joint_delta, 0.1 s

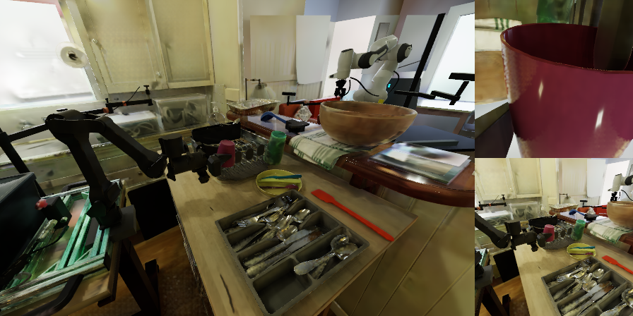R joints -22 89 36 52 -24 -179, 430 -100 160, 100 4 -3, -3 100 3, 65. Camera 194 -638 430, 43 79 -45, 87 -49 -4

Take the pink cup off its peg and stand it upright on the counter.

R499448535409513500496
